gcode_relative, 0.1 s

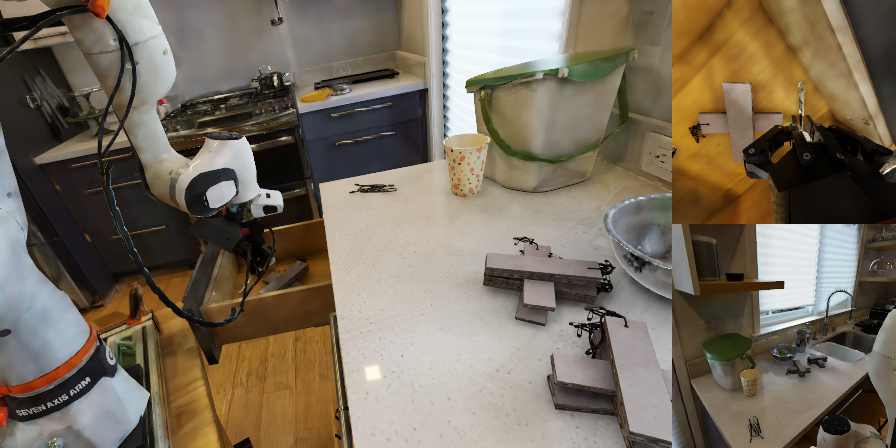R 326 245 -133, -6 12 -99, -45 88 14, 21. Camera 241 -516 369, 33 80 -49, 87 -46 -17

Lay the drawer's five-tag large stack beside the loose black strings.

G91 G1 X-0.4 Y0.3 Z2.5 A0.0 B0.0 C0.0 S20.2
